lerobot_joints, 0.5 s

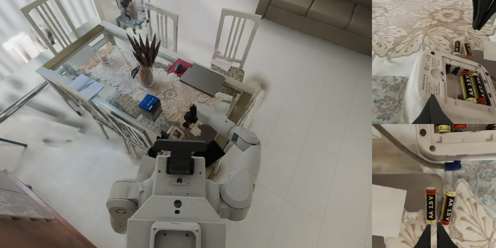R joints -60 -28 83 71 18 19 69, 624 -36 76, -8 21 -97, 49 86 14, 6. L joints -17 14 -11 -106 5 17 13, 516 113 79, 84 -43 -34, -46 -89 0, 0. Camera -101 -11 1387, 48 0 -88, 3 -100 2
{"right_j1.pos": -60.0, "right_j2.pos": -27.7, "right_j3.pos": 82.6, "right_j4.pos": 71.3, "right_j5.pos": 17.9, "right_j6.pos": 18.8, "right_j7.pos": 69.3, "right_grip.pos": 6, "left_j1.pos": -16.7, "left_j2.pos": 13.7, "left_j3.pos": -11.1, "left_j4.pos": -106.3, "left_j5.pos": 4.7, "left_j6.pos": 16.7, "left_j7.pos": 13.4, "left_grip.pos": 0}

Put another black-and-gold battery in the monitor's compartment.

{"right_j1.pos": -60.7, "right_j2.pos": -25.5, "right_j3.pos": 82.9, "right_j4.pos": 66.5, "right_j5.pos": 18.2, "right_j6.pos": 21.0, "right_j7.pos": 70.5, "right_grip.pos": 6, "left_j1.pos": -16.7, "left_j2.pos": 13.6, "left_j3.pos": -11.3, "left_j4.pos": -106.0, "left_j5.pos": 4.4, "left_j6.pos": 18.5, "left_j7.pos": 12.9, "left_grip.pos": 0}
